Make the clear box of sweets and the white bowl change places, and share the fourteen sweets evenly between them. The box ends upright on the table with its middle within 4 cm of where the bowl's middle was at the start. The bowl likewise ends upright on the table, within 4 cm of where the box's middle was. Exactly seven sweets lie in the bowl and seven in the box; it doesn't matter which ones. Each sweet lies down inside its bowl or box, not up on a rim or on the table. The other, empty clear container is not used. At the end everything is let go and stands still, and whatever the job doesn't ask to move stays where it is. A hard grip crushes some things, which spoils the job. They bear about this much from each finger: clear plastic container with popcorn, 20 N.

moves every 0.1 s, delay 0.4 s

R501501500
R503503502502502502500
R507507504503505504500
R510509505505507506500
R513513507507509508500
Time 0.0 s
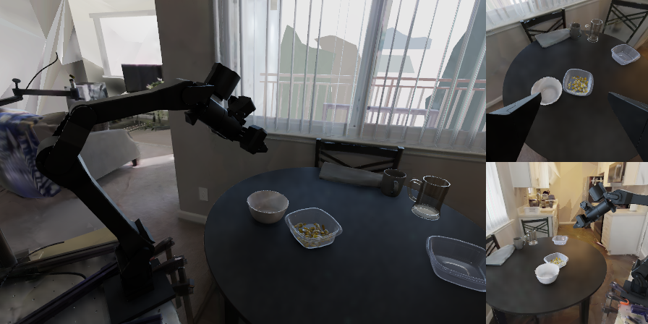C524 R508561413565561545556501417086

R516516508508511509500
R518520509509513510500
R519524510510515511500
R520527510511517513500
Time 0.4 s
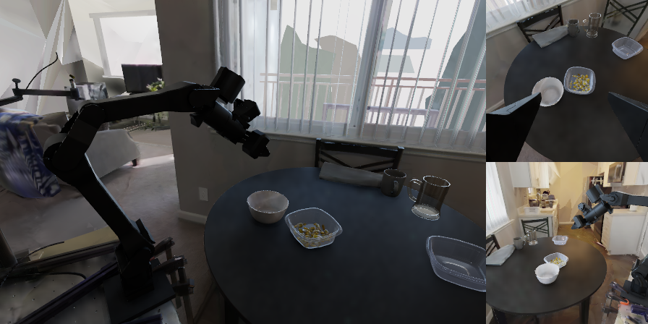C524 R510563414564563544552506415086

R520529510512518513500
R521532510512519513500
R521536509512520514500
R520537509512521514500
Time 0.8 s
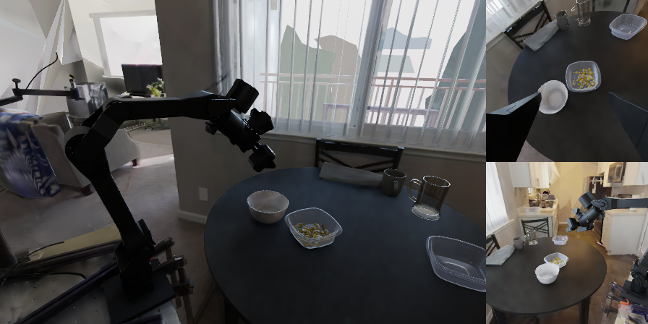C524 R518573418562568540531525408086

R519539508512522513500
R518539507512522512500
R516541506512522512500
R514541504511523512500
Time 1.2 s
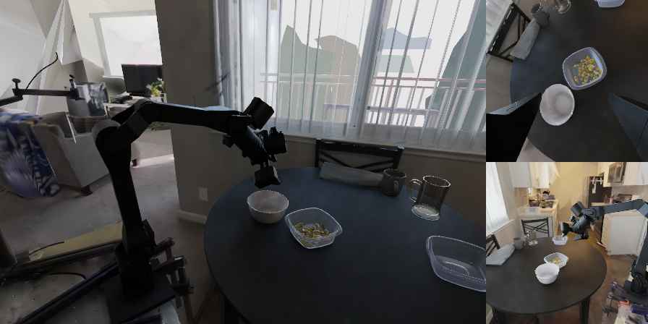C524 R525588422559573534499543410086

R512541503511522512500
R511539502510521510500
R509537502509520509500
R507536501508519509500
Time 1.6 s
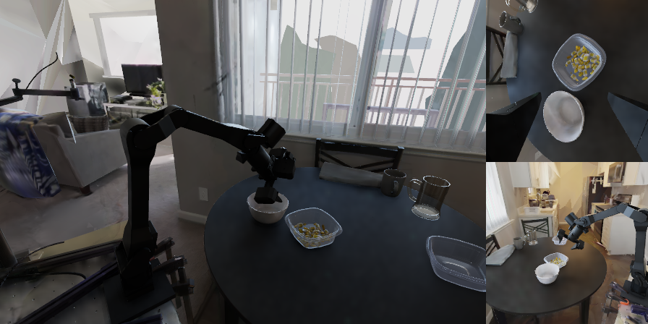C524 R531604425555579528464553423086

R506531501507518507500
R505528500506516506500
R504524499505513505500
R503519499505510504500
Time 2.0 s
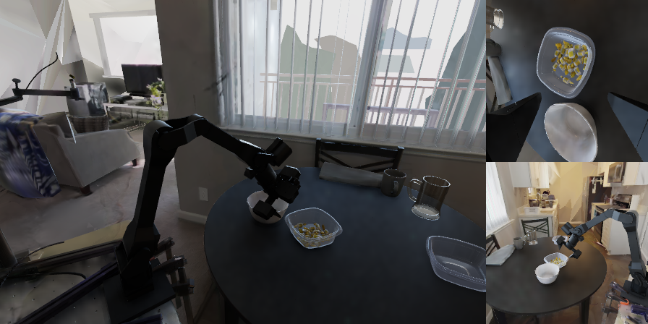C524 R535620426551583523437554444086

R502514499503508503500
R501508499502505502500
R501502501
hold
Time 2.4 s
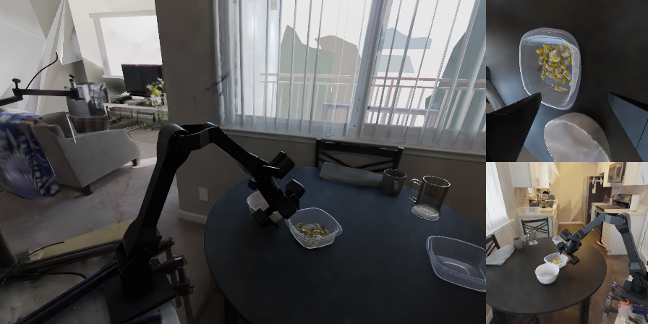C524 R536631426548586519423552463086

hold
hold
hold
hold
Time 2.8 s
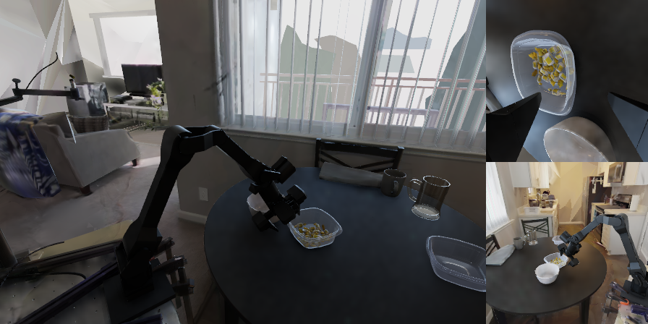C524 R536635425547586518419550469086

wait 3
R503505501500500499465
R507510501500501499465
R507513502500501500479
R506508502
R505509502500500500493
R506510502500500500484
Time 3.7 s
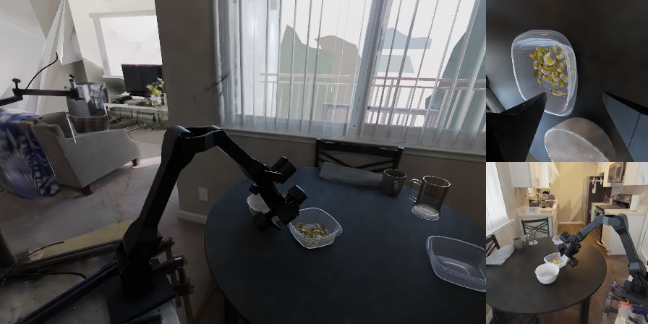C524 R537636426548586518420551469062

R507513503
R508513503
R507513503
R504509501
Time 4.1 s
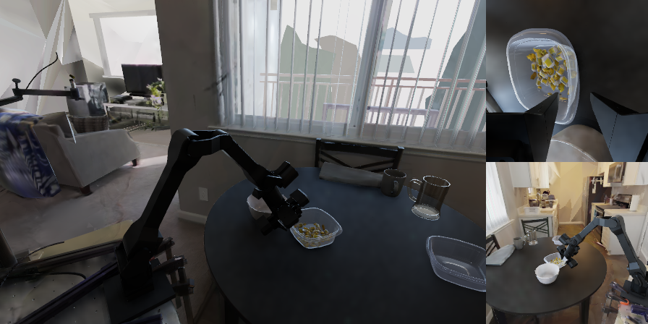C524 R540640427548586518420551469037

R504508501500500500491
R505511502500500500491
R507513503
R505508502
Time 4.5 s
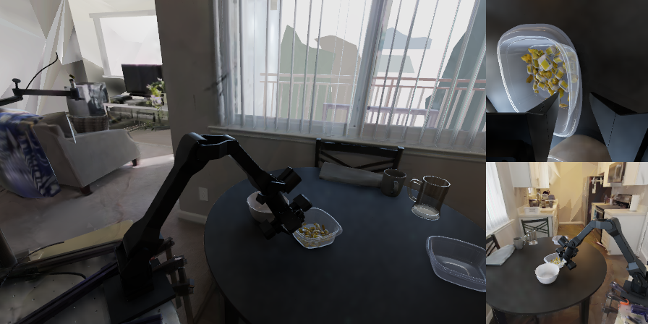C524 R542644427548586518419551470038

R502503502500500500479
R500501500500500501479
R499501500500499500492
hold
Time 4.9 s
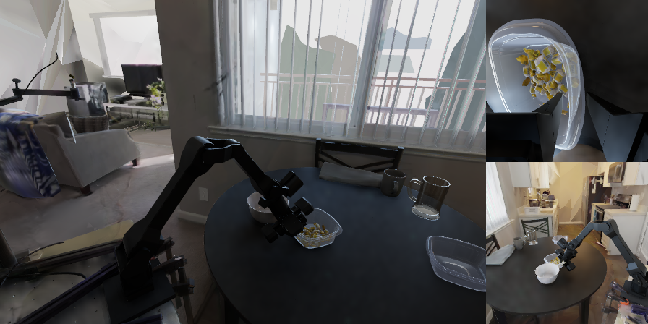C524 R545649428548586518420551470030

hold
hold
R499494500
R498488499
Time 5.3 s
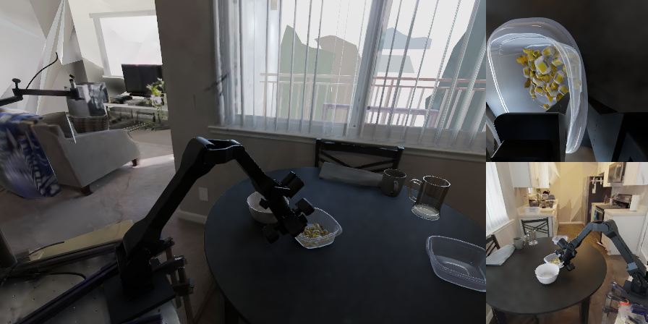C524 R545649428548586518420551470011

R495478497
R492472496
R486466494
R481463491
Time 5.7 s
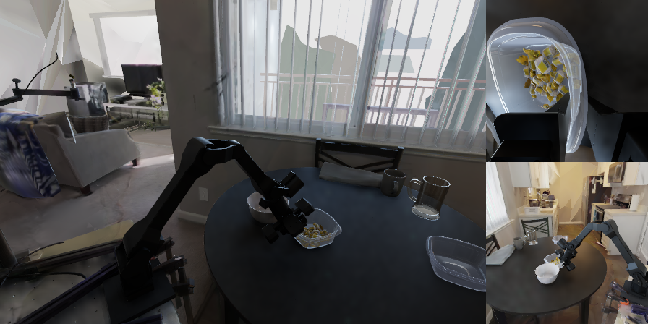C524 R544648428547586518420551469011

R480463490
R481466490
R485472493
R488478493
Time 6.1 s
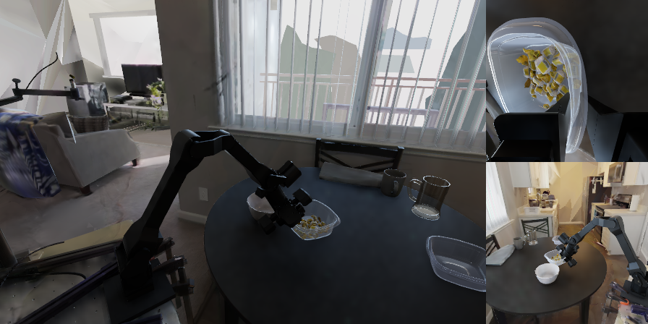C524 R540637426547586518420551469011

R493488497
R498496499
hold
hold
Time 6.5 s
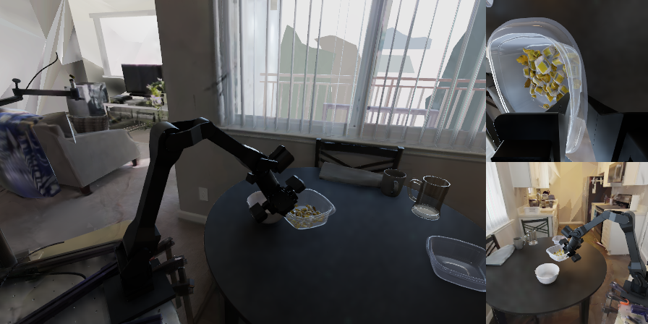C524 R533624423548586518420551469011

hold
R497500498500501501500
R487503495
R472508491499502501500
R461512485500504500500
R454514480500505500500
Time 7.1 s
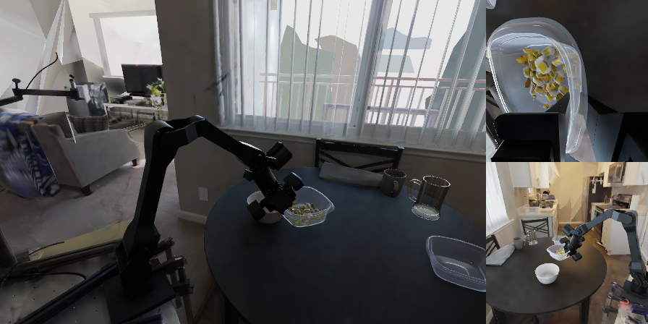C524 R532622423548586518420551469011

R451518477500504500500
R452519476500504500500
R457519476500504500500
R466514480500503500500
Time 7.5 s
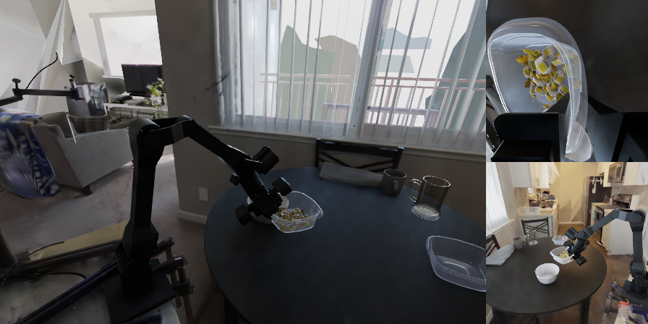C524 R520625418547587516418550472011

R480509487
R492503495
hold
hold
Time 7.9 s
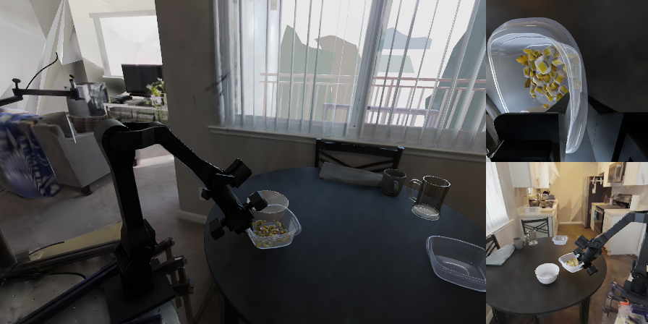C524 R502632409548587513417550476011

hold
hold
R500506500
R500512500
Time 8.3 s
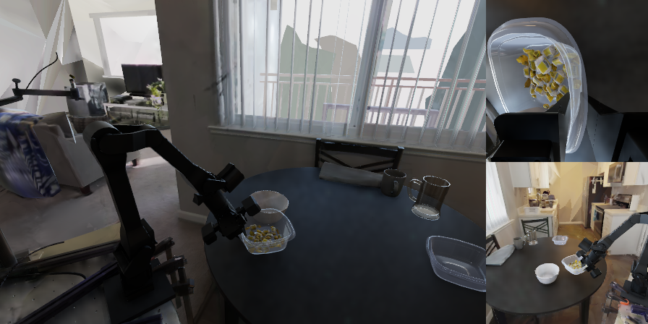C524 R498633407548587513417550477011

R500516499
R500513500
R500513500
R500515500
R500516499
R499516499
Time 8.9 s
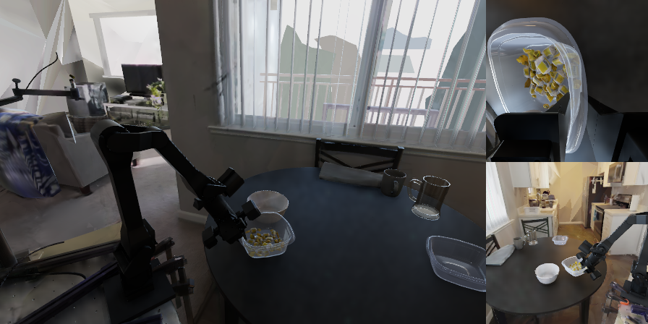C524 R498637406549586513417550477011

R499513499
R500512500
R501513500
R500512500
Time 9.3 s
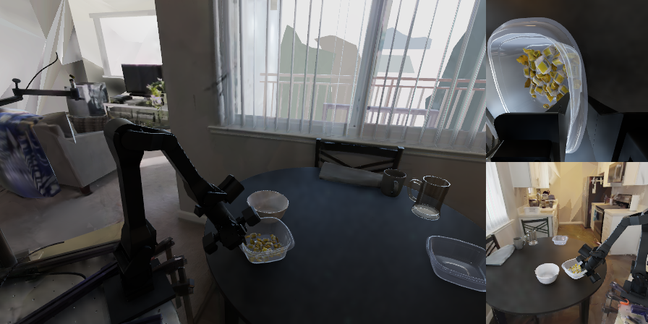C524 R498643407549586513417550477011

R499510500
R499505500500500500512
R500502499500501500512
R499503498499501501508
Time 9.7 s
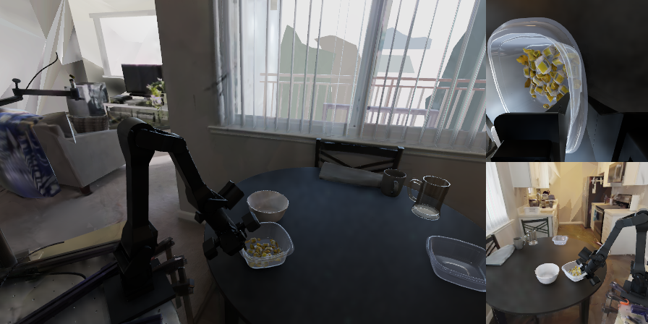C524 R498648407549586513417550477011

hold
hold
hold
hold
